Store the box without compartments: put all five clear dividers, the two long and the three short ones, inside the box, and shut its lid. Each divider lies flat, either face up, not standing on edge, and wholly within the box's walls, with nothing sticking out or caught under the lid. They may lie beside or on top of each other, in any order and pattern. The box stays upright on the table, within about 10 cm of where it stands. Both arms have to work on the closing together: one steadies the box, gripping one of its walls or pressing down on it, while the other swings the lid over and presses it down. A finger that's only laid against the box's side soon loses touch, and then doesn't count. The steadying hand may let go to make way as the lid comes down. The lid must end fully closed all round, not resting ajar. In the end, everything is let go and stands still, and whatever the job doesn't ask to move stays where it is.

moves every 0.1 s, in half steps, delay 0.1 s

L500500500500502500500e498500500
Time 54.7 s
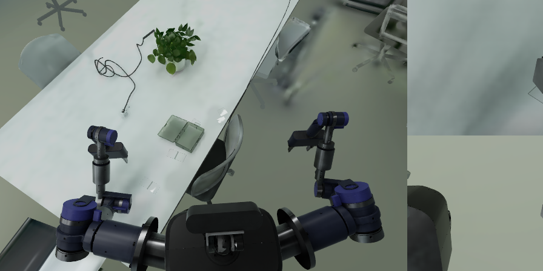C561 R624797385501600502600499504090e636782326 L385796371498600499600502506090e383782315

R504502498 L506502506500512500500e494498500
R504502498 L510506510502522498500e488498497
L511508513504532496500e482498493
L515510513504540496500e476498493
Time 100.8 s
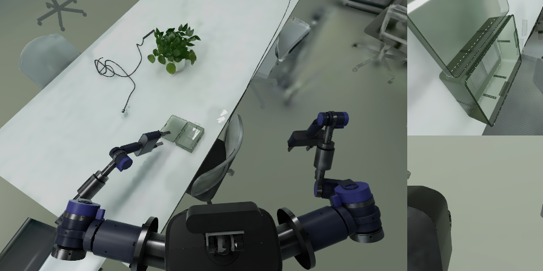C561 R624797385501600502600499504090e635782327 L445802409560559554555420526089e348773296

R468502581508496508500e472486539
R452502612510494510500e459476556
R437498633511490511500e451466568
R427494645511488511500e444456575
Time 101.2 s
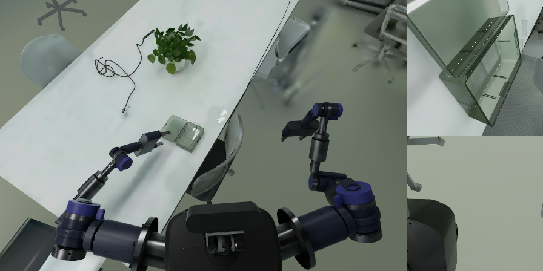C561 R616797404494600508600505508090e629778336 L445802409560559554555420526089e348773296

R419488650513488511500e440448577
R413482646514488509500e442442573
R411478636514488505500e445438569
R418476618514488503500e449440560
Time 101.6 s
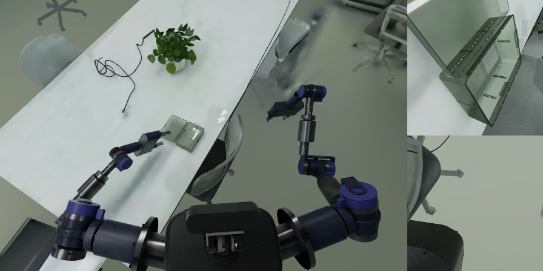C561 R599795436487598517598510518090e617767351 L445802409560559554555420526089e348773296

R429476593512488503500e458446546
R447480567508490502500e470458535
R468486538504494500500e483474521
R489492513e494490508
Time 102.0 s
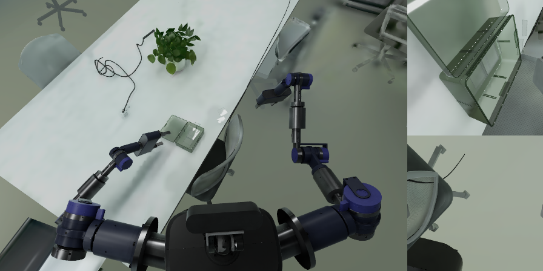C561 R586791454484596522596510526090e610757360 L445802409560559554555420526089e348773296

hold
hold
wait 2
R488506505502500500500e494502498
R455522518506496500500e480502495
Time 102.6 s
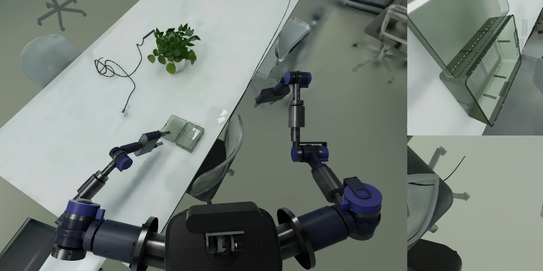C561 R584791455484596523596510527090e608756361 L445802409560559554555420526089e348773296

R414540530510490500500e460502492
R380554536514486499500e446500489
R356560533516484499500e439500485
R345560524518482499500e435498483
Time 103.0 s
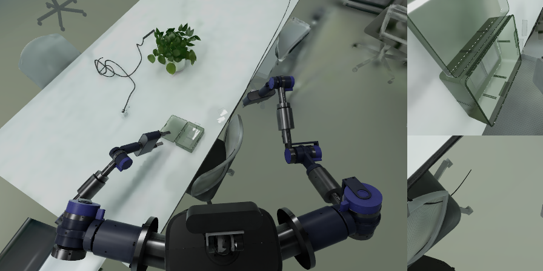C561 R564800462482594530593506535090e600756359 L445802409560559554555420526089e348773296

R345556516520482501500e437498481
R361546507518484501500e443498481
R392534499512488501500e455494486
R434518497508492500500e474496493
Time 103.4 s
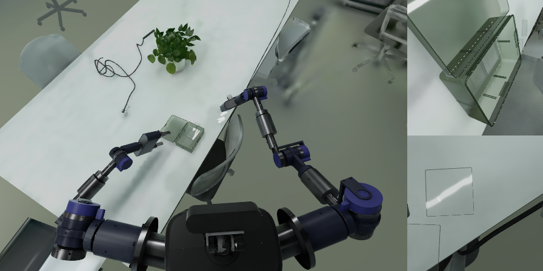C561 R533811465478589540588501547090e588756355 L445802409560559554555420526089e348773296

R474506499e490498498
R496502500
hold
hold
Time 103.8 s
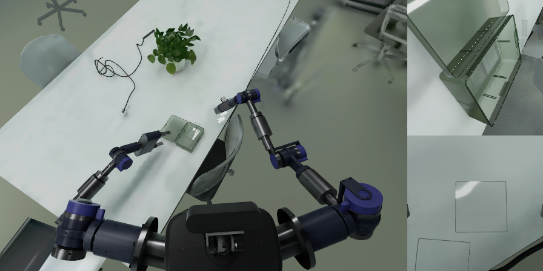C561 R527813464477588542587500549090e585755354 L445802409560559554555420526089e348773296

hold
R502514504e502496504
R503540512500498500500e504494508
R503544512e504492508
R504520504e502496504
hold
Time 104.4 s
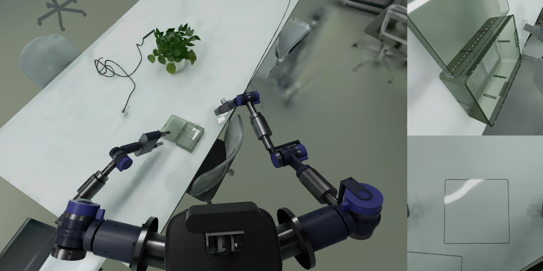C561 R528819466476588542587500550090e585755355 L445802409560559554555420526089e348773296

hold
hold
hold
R500502500500500500480
R500504500498500500480
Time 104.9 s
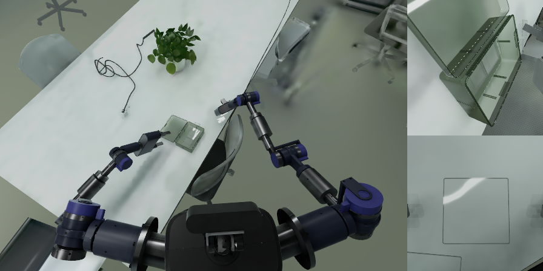C561 R528820466476588542587500550083e585755355 L445802409560559554555420526089e348773296

R500504500498500500494
R500504500
R500506500
R500504500
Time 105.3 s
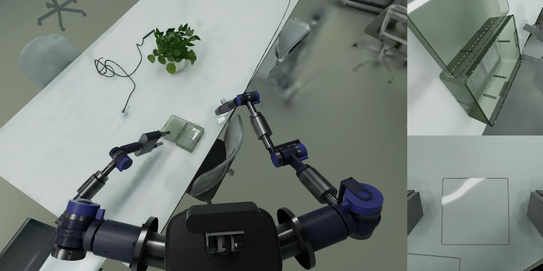C561 R528820466477588541587500550071e585754356 L445802409560559554555420526089e348773296

R500502500
R498504500
hold
R500502500
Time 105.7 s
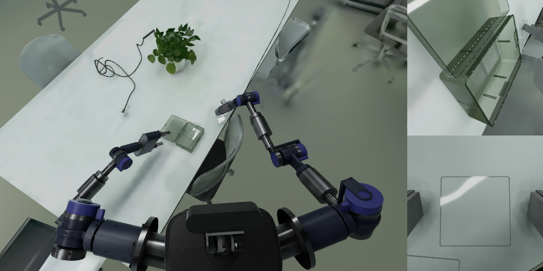C561 R528821466477588541587500550071e585754356 L445802409560559554555420526089e348773296

R500502500
hold
R500502500
R500504500
R500504500
R500504500
hold
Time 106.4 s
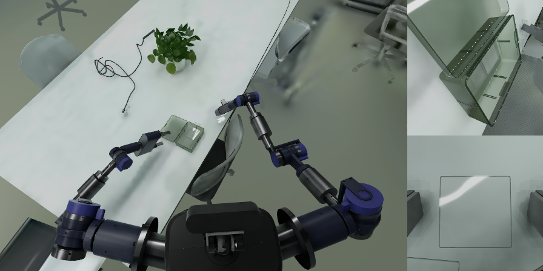C561 R528822466477588541587500550071e585754356 L445802409560559554555420526089e348773296

R500500500
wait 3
R500502500500500500490
R500502500500500500490
R500502500500500500490
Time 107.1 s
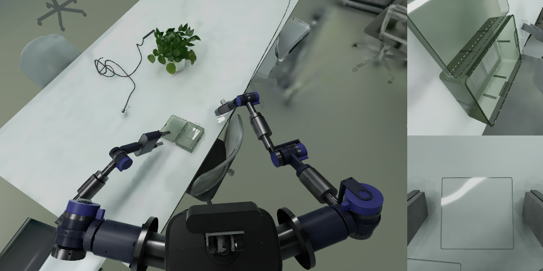C561 R527822466476588541587500550063e585754356 L445802409560559554555420526089e348773296

R500502500500500500492
R500502500500500500492
R500502500500500500494
R500502500500500500494
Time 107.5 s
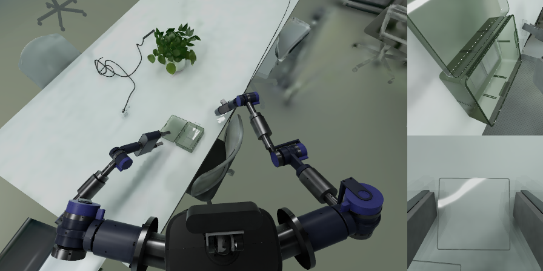C561 R527822467476588541587500550052e585754356 L445802409560559554555420526089e348773296

R500500500500500500494
R500500500500500500495
R500500500500500500505
hold
R500474500
R500448500
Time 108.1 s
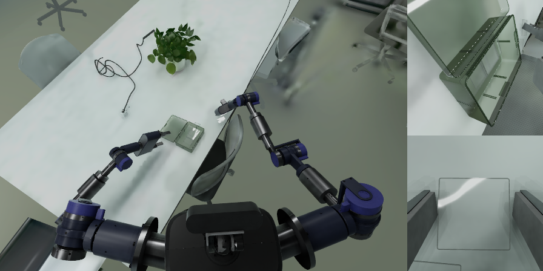C561 R527821466476588541587500550051e585753356 L445802409560559554555420526089e348773296

R483432485494498496500
R467420470486498491500
R448424455492500496500
R435432447
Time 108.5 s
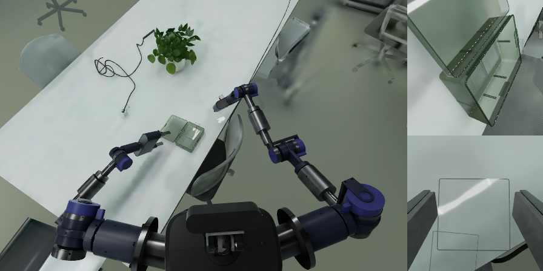C561 R524806462479591536587500550051e581749358 L445802409560559554555420526089e348773296

R460468464
R488492491
hold
hold
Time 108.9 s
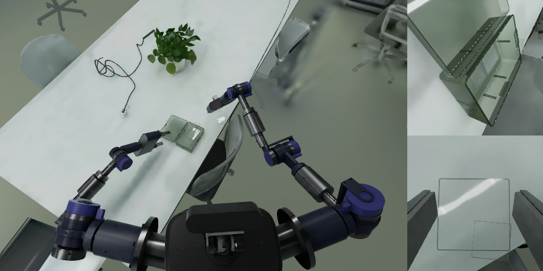C561 R516800456479591536586500551051e576749354 L445802409560559554555420526089e348773296

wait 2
R448510457e473506479
R338522364498498498500e414520424
R266516288500496500500e376518380
R311498317e403512393
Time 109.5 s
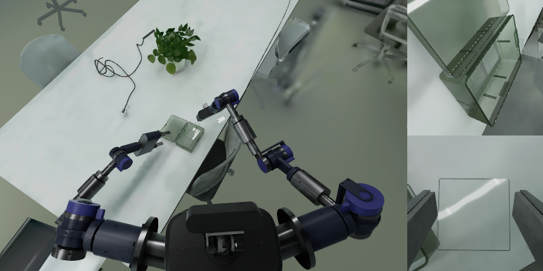C561 R496803438480591536587500549051e567751347 L445802409560559554555420526089e348773296

R420496416e458502452
R487498487
hold
hold
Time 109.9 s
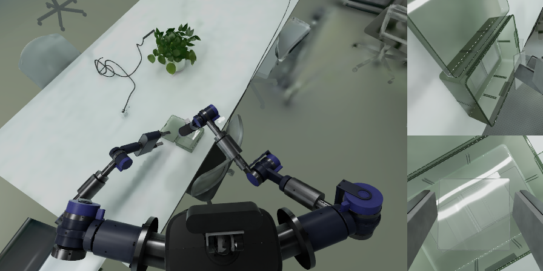C561 R478803420479591536586500551051e556752335 L445802409560559554555420526089e348773296

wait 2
R502512500
R502526500
R502528500
R504528500e520512509
R504518500e521510515
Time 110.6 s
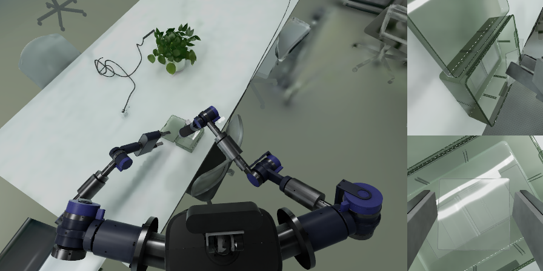C561 R478807420478591536586500551051e557753334 L445802409560559554555420526089e348773296

R506518502
R502526502
R502528502
R504528500
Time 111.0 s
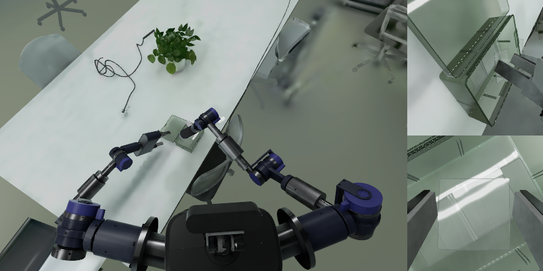C561 R479812421479591536586500551051e560755336 L445802409560559554555420526089e348773296

R502518500e516508509
R500506500500502502514e515504513
R502498502500500500512
R502484500
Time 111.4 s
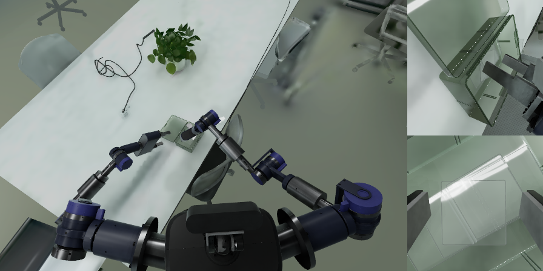C561 R479816420479591535586501551062e562756337 L445802409560559554555420526089e348773296

R500470500
R514438509486508495506
R529412517475516487506
R540418532477516487508
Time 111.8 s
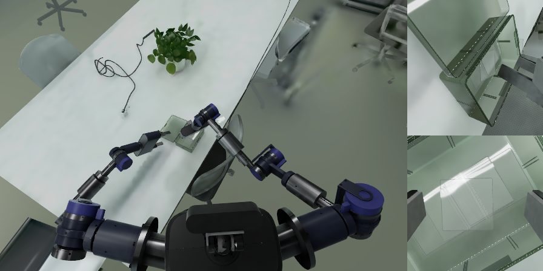C561 R482807421484594529588500547068e560749342 L445802409560559554555420526089e348773296

R552438541478512491507
R531468524488506495500
R504492502
R496500496
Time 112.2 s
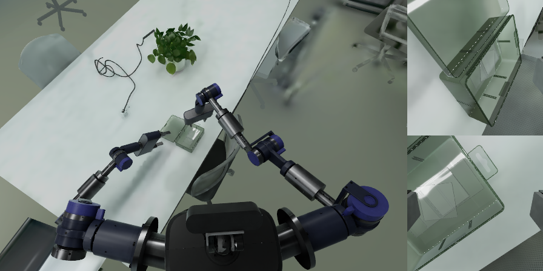C561 R490796428491598519592501540075e556732350 L445802409560559554555420526089e348773296

hold
hold
hold
R540524534e523508517
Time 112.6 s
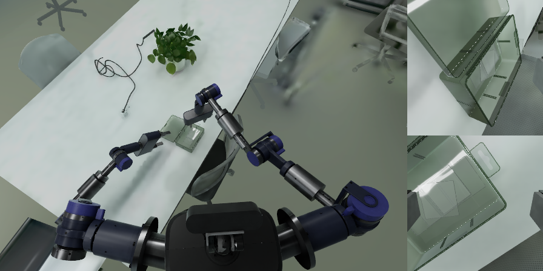C561 R490796427491598519592500540075e557733351 L445802409560559554555420526089e348773296

R635574607e579526554
R717606649e625536574
R691586613e607530555
R588536546e547512522
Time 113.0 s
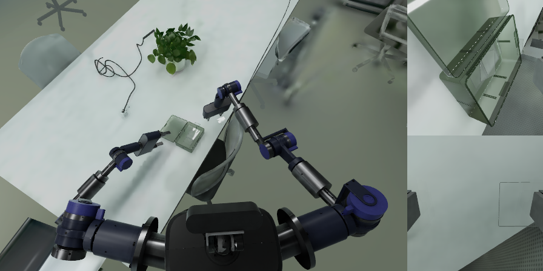C561 R519811448491598519591500541075e571737359 L445802409560559554555420526089e348773296

R516506507
hold
hold
hold
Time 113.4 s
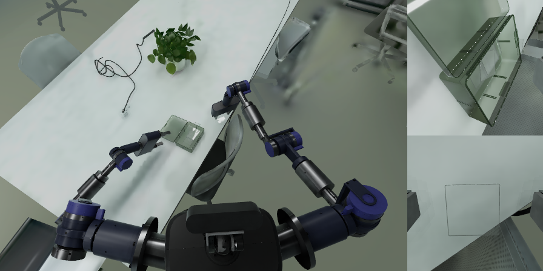C561 R526814452492598518592500540075e576739362 L445802409560559554555420526089e348773296

hold
R498512502e500496502
R496532500500496500500e500496502
R496534500500494500500e500498502
R498518500e500498502
R500504500
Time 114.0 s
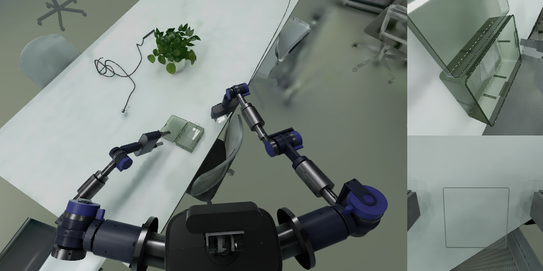C561 R525820452491598518590500543075e576738362 L445802409560559554555420526089e348773296

hold
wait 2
R500502500500500500495
R500504498500500498495
R500504500
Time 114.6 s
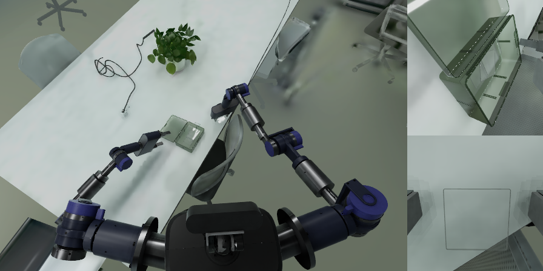C561 R525820452491598518590500543072e576738362 L445802409560559554555420526089e348773296

R500504502
R500504500
R500504500
R500504500
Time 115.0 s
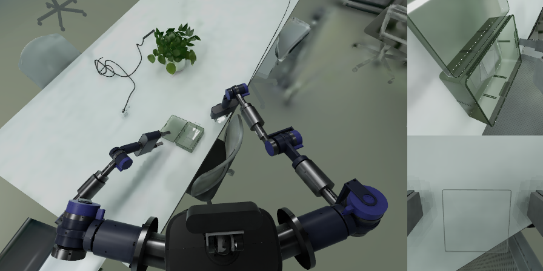C561 R525821452491598518590500543071e576737362 L445802409560559554555420526089e348773296

R502504500
R502504500
hold
R500502500
R500504500
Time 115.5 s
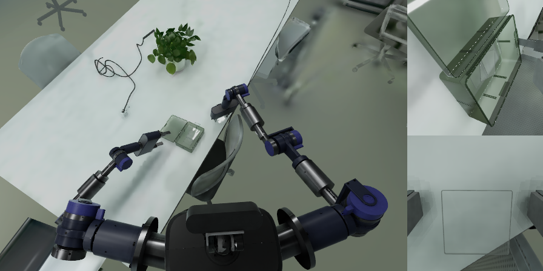C561 R525821452491598518590500543071e576737362 L445802409560559554555420526089e348773296

R500504500
hold
R500504500
R500504500
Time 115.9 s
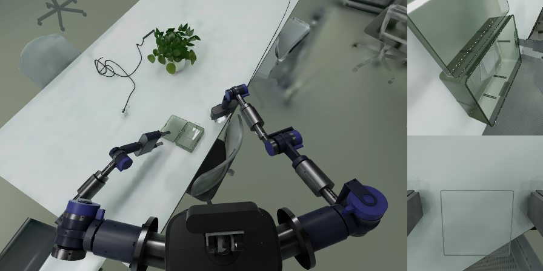C561 R525822452491598518590500543071e576737362 L445802409560559554555420526089e348773296

hold
R500502500
R500504500
R500504500
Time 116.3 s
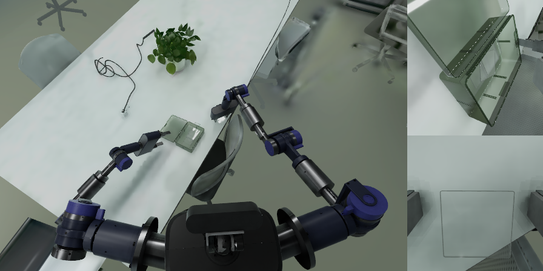C561 R525822452491598518590500543071e576737363 L445802409560559554555420526089e348773296

R500502500
R500504500
R500504500
R500500500
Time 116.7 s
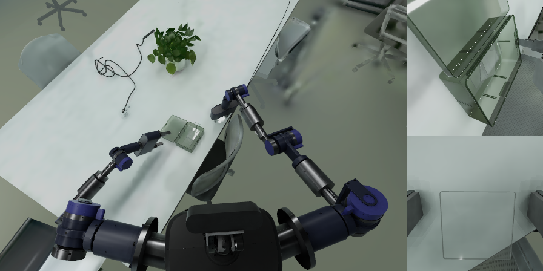C561 R525823452491598518590500543071e576737363 L445802409560559554555420526089e348773296

hold
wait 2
R500502500500500500490
R500502500500500500490
R500500500500500500490
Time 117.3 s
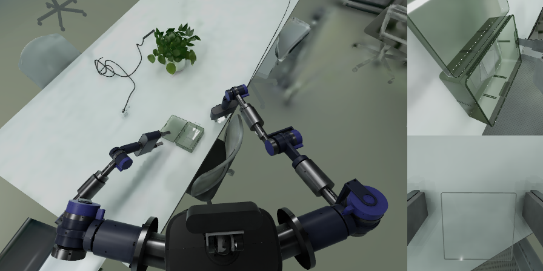C561 R525823452491598518590500543063e576737363 L445802409560559554555420526089e348773296

R500502500500500500492
R500502500500500500492
R500502500500500500494
R500502500500500500494
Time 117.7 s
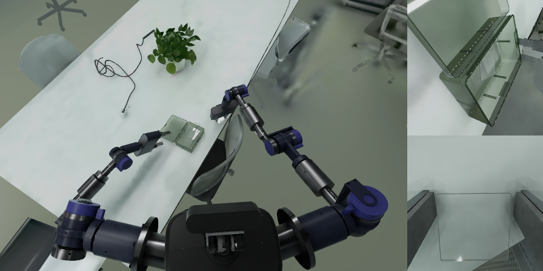C561 R525823452491598518590500543052e576737363 L445802409560559554555420526089e348773296

R500500500500500500494
R500500500500500500495
R500500500500500500505
R500502500
R500476500
R500448500
